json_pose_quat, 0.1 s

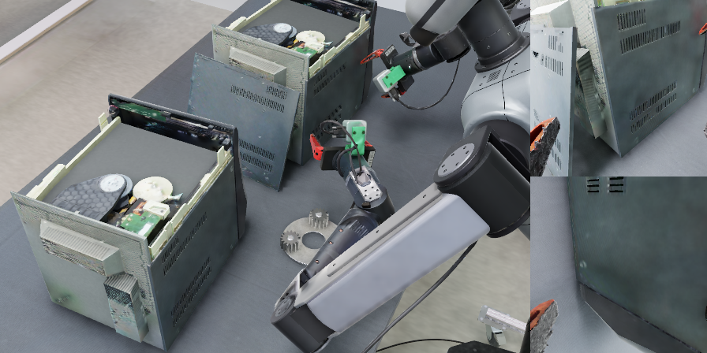R 338 -379 146, 74 -8 -67, 67 -9 74, 93. L 323 -71 179, 65 -75 -8, -75 -64 -14, 93. Camera -18 904 1015, 34 -65 -68, -89 -46 0
{"right": {"position": [0.338, -0.379, 0.146], "rotation": [0.300, 0.687, 0.603, 0.272], "gripper": 0.093}, "left": {"position": [0.323, -0.071, 0.179], "rotation": [0.235, 0.646, -0.352, 0.635], "gripper": 0.093}}

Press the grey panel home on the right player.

{"right": {"position": [0.334, -0.381, 0.154], "rotation": [0.302, 0.687, 0.602, 0.271], "gripper": 0.094}, "left": {"gripper": 0.094}}
